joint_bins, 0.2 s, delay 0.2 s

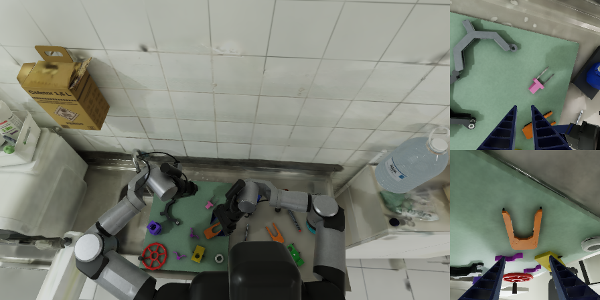R joints -84 -36 71 -96 -103 61 44, 275 104 60, -23 44 -87, -89 -46 0, 57. L joints -73 80 -50 -106 98 78 35, 406 202 149, 20 -25 -95, 11 -95 28, 20. Camera 58 50 1170, 48 0 -88, -2 -100 -1

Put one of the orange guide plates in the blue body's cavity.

129 128 128 128 129 126 127 141 128 128 128 128 128 128 128 49
